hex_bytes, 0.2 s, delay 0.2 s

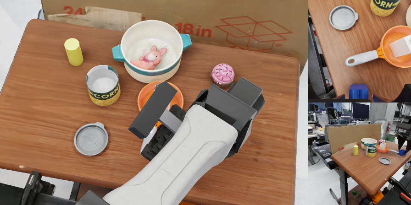R 53 761 270, -40 88 25, 52 -1 85, 54. Camera 798, 0 89 46, 100 0 0

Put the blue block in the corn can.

7FE8058067EC8097F5763
